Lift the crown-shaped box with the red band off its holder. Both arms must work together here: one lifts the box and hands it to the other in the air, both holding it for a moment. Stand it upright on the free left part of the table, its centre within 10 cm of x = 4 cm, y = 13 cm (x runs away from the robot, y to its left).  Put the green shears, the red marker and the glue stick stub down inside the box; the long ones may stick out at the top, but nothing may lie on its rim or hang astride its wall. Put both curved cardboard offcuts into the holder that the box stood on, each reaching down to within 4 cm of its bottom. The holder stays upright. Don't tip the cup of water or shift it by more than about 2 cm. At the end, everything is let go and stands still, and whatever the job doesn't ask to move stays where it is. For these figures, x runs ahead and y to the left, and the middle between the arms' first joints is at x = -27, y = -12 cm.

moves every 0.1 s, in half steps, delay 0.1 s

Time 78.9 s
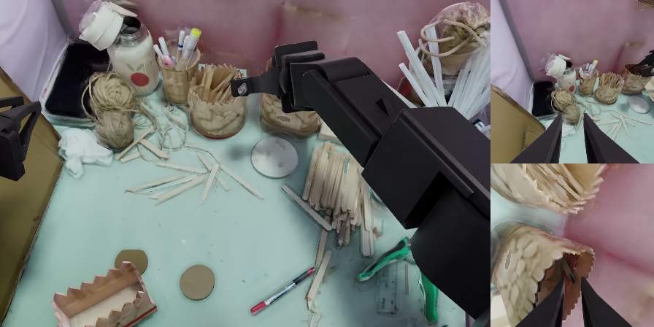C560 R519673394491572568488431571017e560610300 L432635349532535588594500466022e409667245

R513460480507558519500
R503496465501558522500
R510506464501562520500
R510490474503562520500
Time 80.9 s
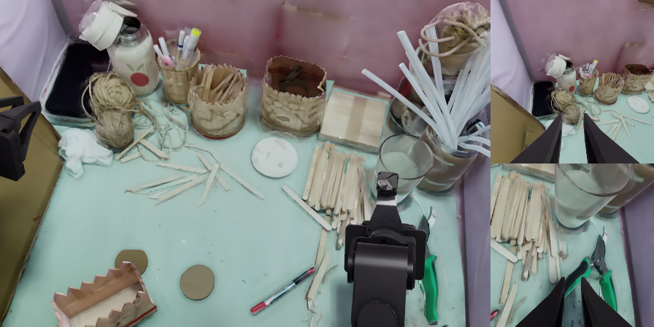C560 R554686321526579556596482481017e549671220 L432635349532535588594500466022e409667245

R551528441514508522500
R538518458508506513500
R524496488509502507500
R523490494
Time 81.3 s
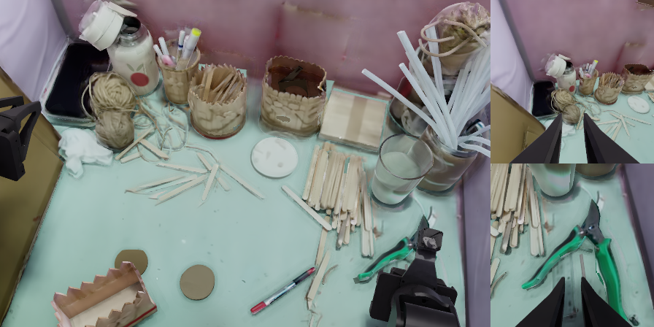C560 R559694310515578561597500476017e551670204 L432635349532535588594500466022e409667245

R518486501
R516486501
R516486501
R516486501
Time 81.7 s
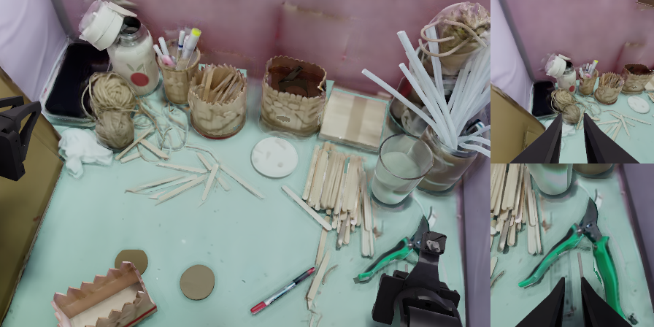C560 R560694310514578561597501476017e551669203 L432635349532535588594500466022e409667245

R514490502
R506494501
R502496502
hold
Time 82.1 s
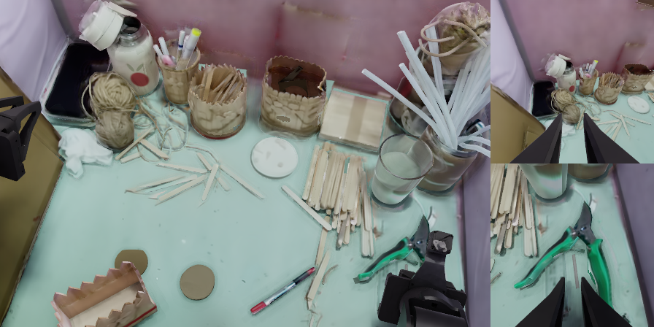C560 R561693310515577562597500476017e552669203 L432635349532535588594500466022e409667245

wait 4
R507510505500502498500
R513522508498506498500
R511538504496504499500
R507544503
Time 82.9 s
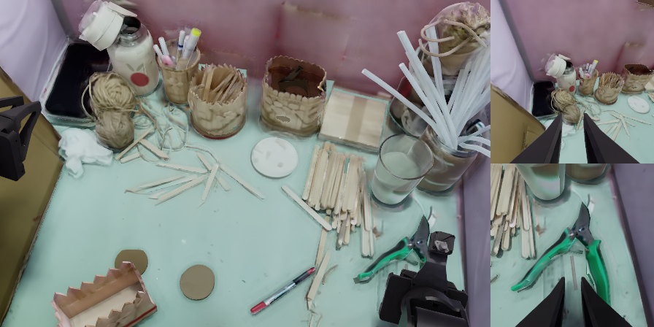C560 R563694310516576563597500474017e552669203 L432635349532535588594500466022e409667245

R500540502
R500538502
R498532500
R496528499
